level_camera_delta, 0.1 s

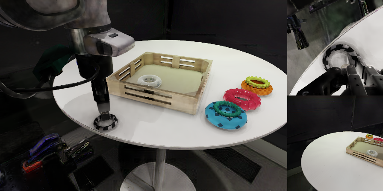R -108 274 360, 0 100 0, -30 0 95, 11. Camera 288, -1 52 85, 100 2 0

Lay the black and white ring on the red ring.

R509456502500499500489
